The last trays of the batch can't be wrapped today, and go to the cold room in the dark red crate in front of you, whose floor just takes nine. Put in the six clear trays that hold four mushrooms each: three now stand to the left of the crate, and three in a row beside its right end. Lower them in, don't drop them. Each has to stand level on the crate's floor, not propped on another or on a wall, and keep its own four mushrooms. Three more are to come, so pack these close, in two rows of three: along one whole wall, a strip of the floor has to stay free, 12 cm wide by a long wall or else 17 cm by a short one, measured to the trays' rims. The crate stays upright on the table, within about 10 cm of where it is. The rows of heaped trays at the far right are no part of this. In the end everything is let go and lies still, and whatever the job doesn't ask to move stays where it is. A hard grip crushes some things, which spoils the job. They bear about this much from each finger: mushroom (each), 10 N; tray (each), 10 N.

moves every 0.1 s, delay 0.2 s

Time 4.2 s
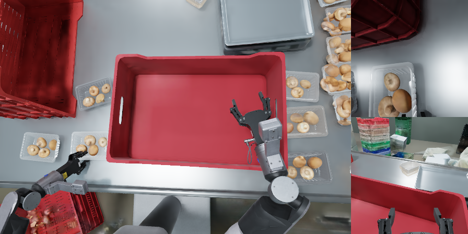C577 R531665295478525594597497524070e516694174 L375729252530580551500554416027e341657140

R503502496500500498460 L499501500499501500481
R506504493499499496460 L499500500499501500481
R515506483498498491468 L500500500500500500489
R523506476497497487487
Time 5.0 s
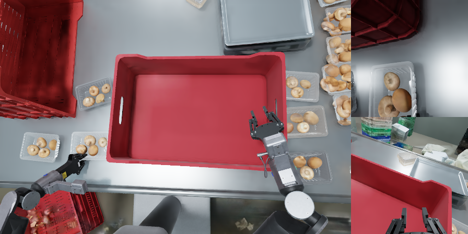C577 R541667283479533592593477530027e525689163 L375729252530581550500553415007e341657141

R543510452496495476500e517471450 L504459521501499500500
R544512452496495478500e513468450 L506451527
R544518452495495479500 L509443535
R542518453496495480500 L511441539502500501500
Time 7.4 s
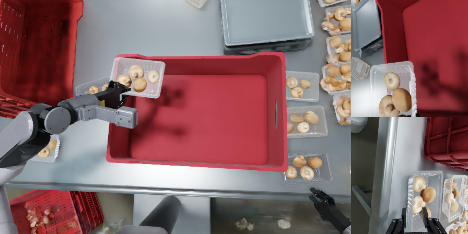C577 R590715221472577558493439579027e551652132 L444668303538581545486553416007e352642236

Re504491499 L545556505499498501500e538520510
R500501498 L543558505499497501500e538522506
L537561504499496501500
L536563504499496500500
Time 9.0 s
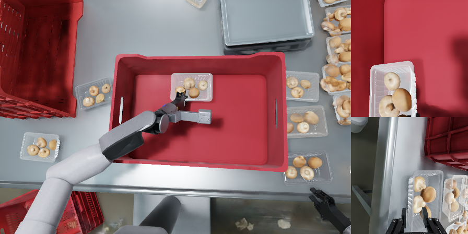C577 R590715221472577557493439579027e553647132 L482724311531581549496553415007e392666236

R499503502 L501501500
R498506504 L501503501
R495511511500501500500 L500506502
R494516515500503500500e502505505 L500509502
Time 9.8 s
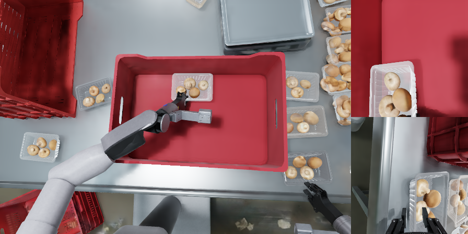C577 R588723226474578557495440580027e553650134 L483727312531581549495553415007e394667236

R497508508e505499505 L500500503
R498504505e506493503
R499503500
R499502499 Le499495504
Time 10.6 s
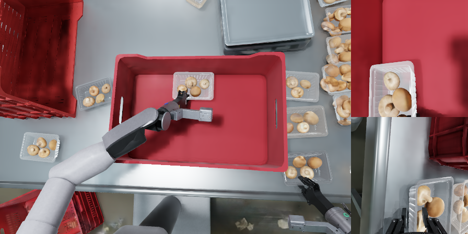C577 R586727230474577558495439579027e555651136 L484728313532581549496553415007e395666236

hold
hold
hold
R500500500500500500480 L501500500500500500519
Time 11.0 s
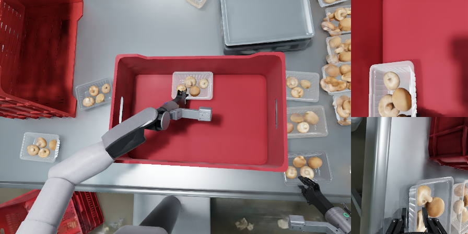C577 R586727230474577558495439579027e555651136 L483728314531581549496553415007e394665237

R500500500500500500480 L501500500500500500519
R500500500500500500488 L500500500500500500513
hold
hold
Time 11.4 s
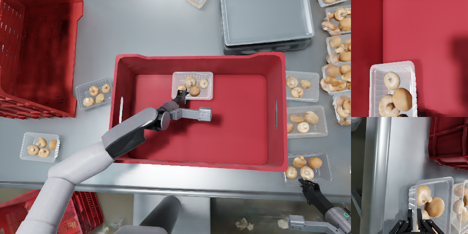C577 R586727230474577558495439579007e555651136 L483728314531581549496553415024e394665237

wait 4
R500495501 L499498499
R500491501 L499495497
R502480502 L497489493
R503472503 L495485491
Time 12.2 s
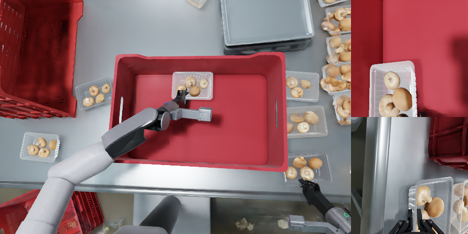C577 R586727230474578557495439579007e555650136 L483727313531581549496553415025e394665237

R505459505500502499500e506473493 L491477488499501500500
R505451506500503499500e504472492 L489471485
R502443508500503499500 L483457486500503502500
R500437512500504499500 L478447486499504503500
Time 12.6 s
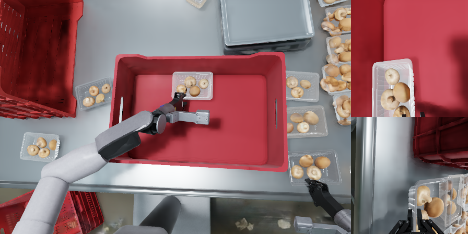C577 R588714232475577559497439579007e556643134 L480721309531582548496552414025e388663238

R493436517500504499500e499494497 L468441490499504503500
R487437521500503499500e500501501 L461443489499504503500
R477439529503503499500 L452451487500504503500
R469445532502502498500 L448456485500504502500
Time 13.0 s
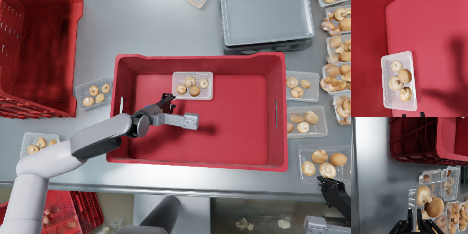C577 R587693235479579558502441581007e557636132 L472704303530585544490549413025e378654242

R457458533 L444465483499504502500
R451466535 L442469482499504501500
R445478536501497500500 L439476480499503501500
R443485538502497500500 L438480479499502500500e445475459
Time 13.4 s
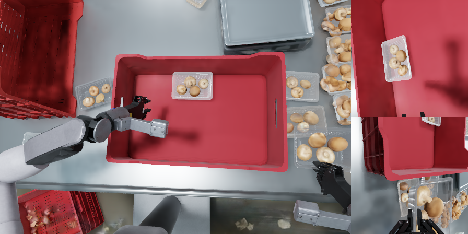C577 R573670249482578560506440579007e560634136 L449686295530587539482545413025e355641237

R443497540501497500500e517499532 L438486477499502500500e448475452
R443505540500496499500e519498538 L435489479500502501500
R446515542501496500500 L437494477499502500500
R450523542501497500500 L437497477499501500500
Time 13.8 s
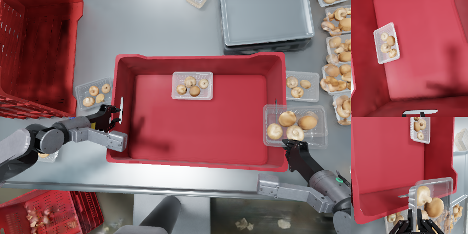C577 R552667264481577561505439579007e566632146 L425679286531588536478543413025e335633221

R458536539 L436500476499501500500
R462543538499497499500 L436501475
R472551536 L436505475499500500500
R478554535 L437507474
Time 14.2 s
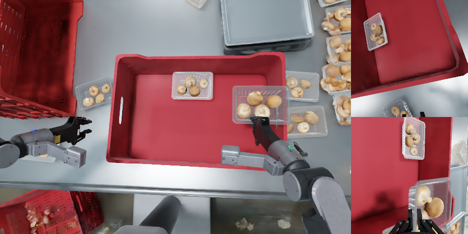C577 R534677282480576562503437578007e572627164 L400678276534588533475542413025e322626195

R486558532497500500500 L436510474498499500500
R490559531 L436512474
R495557527e487484559 L437516474499498499500
R497553523498500499500e483485556 L438518473499497499500
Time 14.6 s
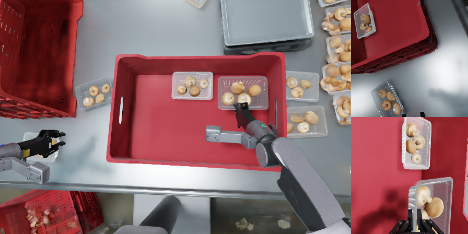C577 R526698297479576561503438578007e572622186 L376680266535588532474542413025e320617170

R504539522 L438523472499496499500
R503531519500500499500 L440526473500496499500e510480479
R502524509 L443534472501495499500e508483486
R502515505e491497517 L445540470501494500500
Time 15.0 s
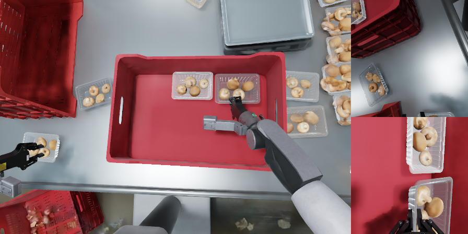C577 R525715305480577560503439579007e568619205 L356686257537587533476543413025e324611157

R500505504e493493512 L456546472501493499500
R501499504 L465548477503492499500
R500497504 L479543482503492499500
R500498502 L490537487502493499500
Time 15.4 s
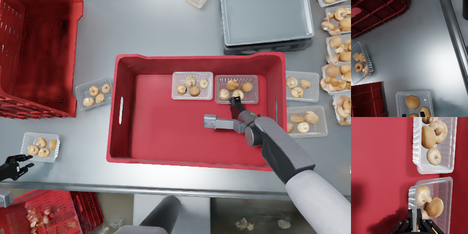C577 R526722307480578559503440580007e564618212 L333702247534585541484548414025e326606153

R500498502 L497525493502496500500e497499510
R500498502 L498517495501498500500e497497509
L499509495
L499504497
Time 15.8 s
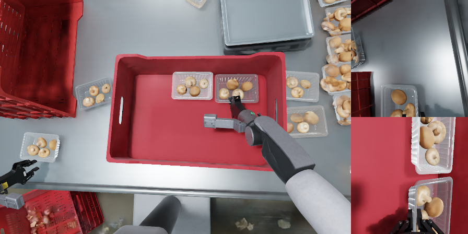C577 R526722308480578560503440580007e564618212 L329715243531582548492552415025e325607154

hold
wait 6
R500502500 L502503502
R500503501 L503506504
R499506501 L506513508
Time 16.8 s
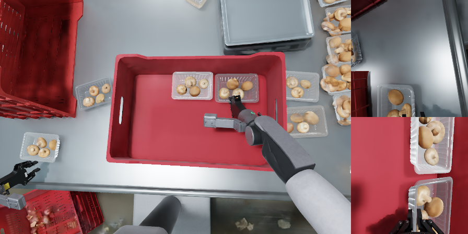C577 R526722308480578560503439580007e564618212 L329716243531582547492552415025e325607156

R499509503 L507518511
R499509505 L509521512
R500508506 L509523512
R500504505e494498509 L508519510
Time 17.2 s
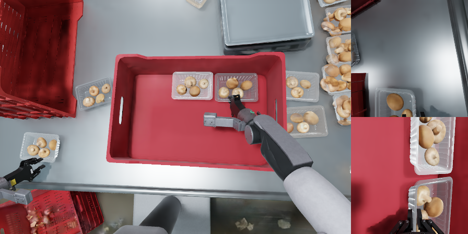C577 R526724309480577560504439579007e563619214 L331722246531582548492552415025e323610160

R500502503e495496507 L507515507
L503509504
L502506502
L500503501
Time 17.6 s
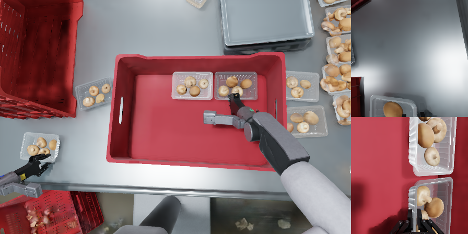C577 R525725311480577560504439580007e561619217 L334729250531582548492552415025e321614166

hold
hold
hold
R500501500500501500520 L500501500500499500482
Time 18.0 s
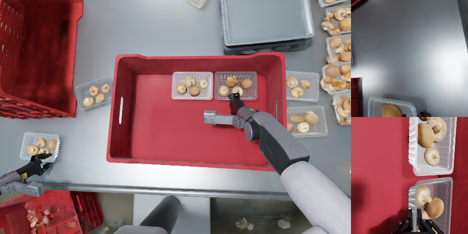C577 R525725311480578560504439580007e561618217 L334730250531582547492552415025e321615167

R500501500500501500520 L501501501500499500482
R499501499500500500514 L502501501500500499489
L502500500
R500498497 L501495499
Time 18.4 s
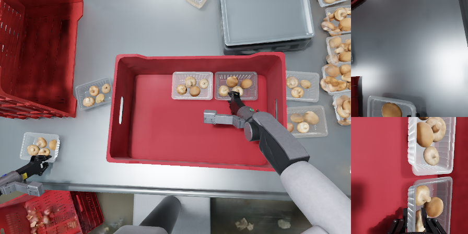C577 R526725312480577560504439579025e561618217 L334730250531582548493552415007e321615167

R501496496 L501489498
R503489492 L507478498500502500500
R505485488 L513469499501505500500
R507476483499500500500 L524459500502508499500
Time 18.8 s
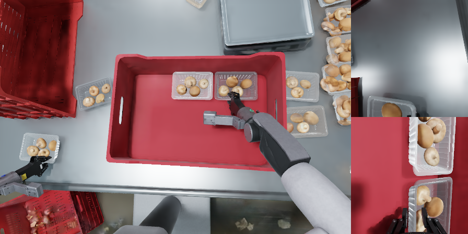C577 R525724310480577560504439579026e562618215 L335728249531583546492551414007e321613165

R509469480497500500500 L532454499501511499500
R512457479492501499500 L543450502501513499500
R516450479488501497500 L549449505502513499500e507485488
R519445483488501496500 L555451508502513499500e505488495
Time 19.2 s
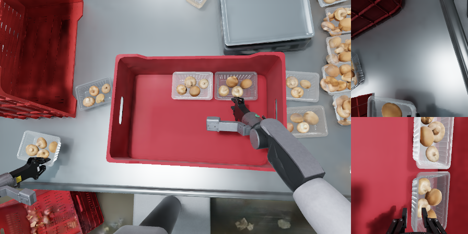C577 R529716302481581555503445583026e567614206 L345713248538583541482550416007e324609158

R522446483487501496500 L556456507500512500500
R527449481487501496500 L558459512501511501500
R534450481488501495500e503497485 L560460516501510501500
R542456477490501496500e505503482 L563462520501509500500
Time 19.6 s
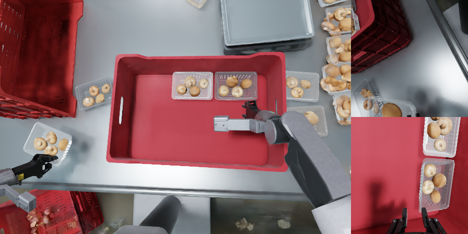C577 R536697291486593535500465594026e570609196 L366695250545583534469550419007e325606156

R545459475491500497500 L563464522502508500500
R546470476494501498500 L563466523502507500500
R545478479498501499500 L563468524502507499500
R544489478 L563470526502506499500
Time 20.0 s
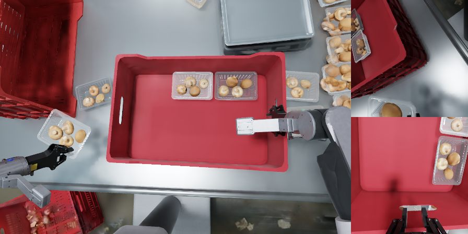C577 R553681279492598518497482598026e571609188 L389682258547584529461549422007e321614168

R546492480502501500500 L562473528502504500500
R548496482505501499500 L561476530502503500500
R549502483507501499500 L562479530
R550516486510501500500 L562485532501500499500
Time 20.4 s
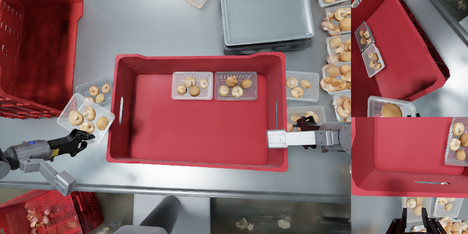C577 R571678270493598516497484599026e572609180 L413672268547584527456549425007e322627195

R556525485511502500500e494475483 L561491533501499500500
R552538486509502498500 L559502535501497500500
R544547491510501498500 L558509537501495500500
R533554497511501499500 L551525537500492501500
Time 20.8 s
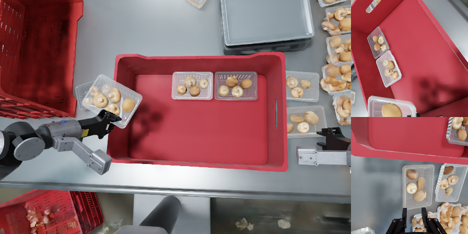C577 R590686266494595530496469595026e571605172 L437668282547583529458550424007e337634223

R528557500510501499500 L545535538500490501500e545505533
R518551502508500500500 L533549533499488500500e537513521
R512544502507501500500 L523557530500487501500
R507529502505501500500 L511566524500487501500
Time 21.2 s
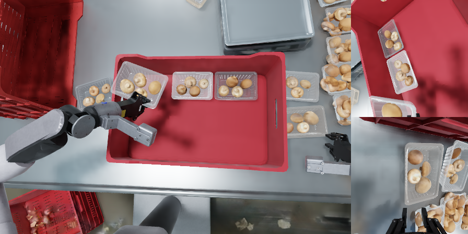C577 R603706266496589546496454589026e572610173 L456679298542583536468551420007e355638239

R504520500 L506569519499487500500
R503509501 L498566515499487500500
R500504501 L496561511499488500500
L494550507499491500500
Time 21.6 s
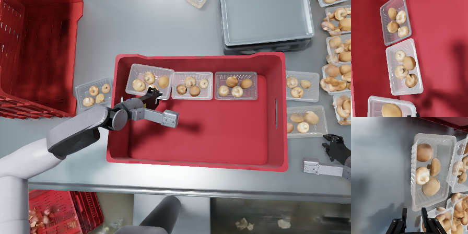C577 R606717267497586551496449586026e573617175 L460703309534583545484552416007e365649240

L494541505499493500500
L496526504500495500500
L498516502500497500500
L499506502
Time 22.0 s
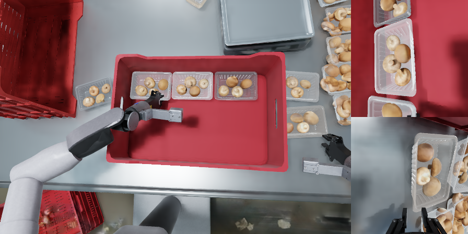C577 R606717267497586551496449586026e573617176 L458722312528583548494552414007e370659237

hold
L500498501
L501498501
L501498501
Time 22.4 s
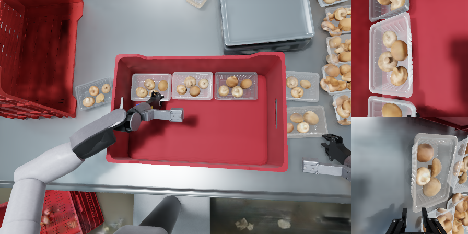C577 R606717267497586551496449586026e573618176 L457725312527583549496551414007e371661236

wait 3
R500503502501500500500 L499501501
R500506505 L499502501
R499514509 L497505502
R499519514 L496508503
R498520515 L496509505500499500500
R499519514 L497508507
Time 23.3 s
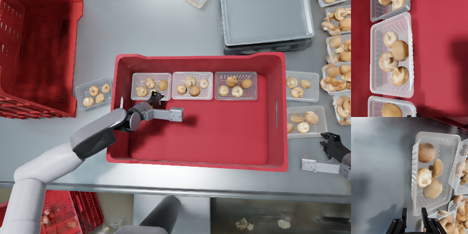C577 R607721269497586551496449586026e574622177 L457726313528583549496552415007e371661236

R499516511 L499505506
R498514510 L499502504
R499509507 L500501502
R499505505
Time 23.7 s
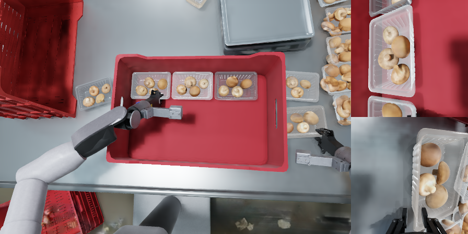C577 R606728273497586551496449586026e573631180 L456728315528583549496552415007e372662236

R500501503
hold
hold
hold
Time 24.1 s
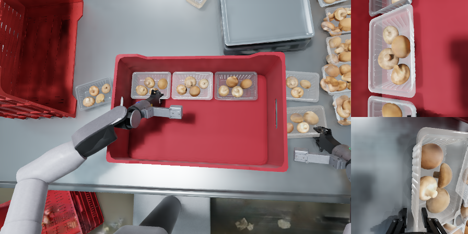C577 R606731275497586552496448586026e572634182 L456728315528583549497552415007e372662236

hold
R500500500500499500482 L500500500500500500519
R500500500500499500482 L500500500500500500519
R500500501500500500488 L500500500499500500513
hold
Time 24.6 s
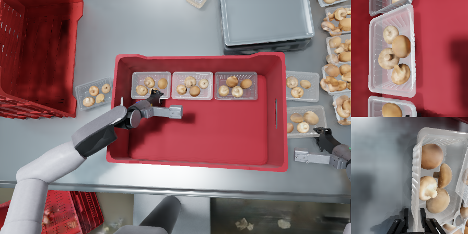C577 R606731275496586551496448586014e572635182 L456728315527583549497552415018e372662236

hold
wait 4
R501495499 L499498499
R502491498 L499495497
R504478498 L497489494
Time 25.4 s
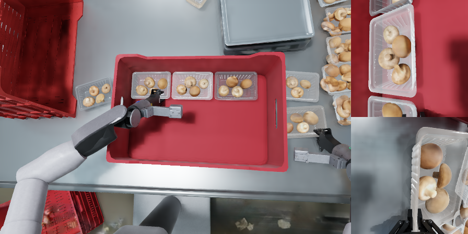C577 R606731275496586551496449586007e572634182 L456728315528583548496551414025e372661236

R505470497500501500500 L494484492
R506455496501502499500 L491476489
R506446495 L490470486
R504436495500502498500 L485456486501500499500
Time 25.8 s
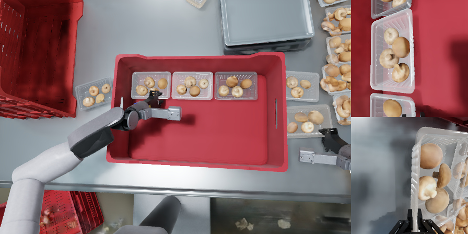C577 R607724275496586551497449586007e573630180 L456725313528583548496551414025e370660236

R500431497500503498500 L481445486501501497500
R493427500500502497500 L475437490501501496500
R489428502500502497500 L470437491500501496500
R477431507501502498500 L464439492500501496500
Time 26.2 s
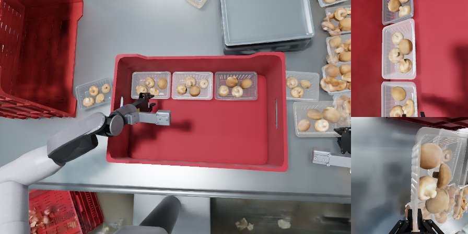C577 R608697273500586551500449586007e573612173 L449706306530583547497550414025e358653234

R469435510501502498500 L459442492501500495500
R455447514500501499500 L451452492501499494500
R446457518500501499500 L444462490501498493500
R437476519 L436483490501497493500
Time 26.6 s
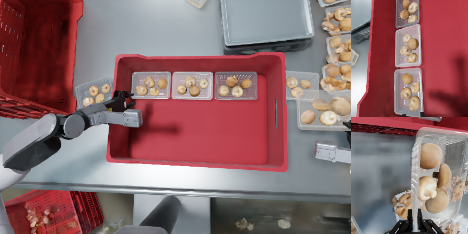C577 R598671275504586550503450586007e570601168 L435684301537581545499549413025e343643227

R433489519499499499500e506516510 L433501490500496493500
R433511515e509526516 L435523493500495494500
R431524516 L439535496501494495500
R441542507498498501500 L448551498499494495500
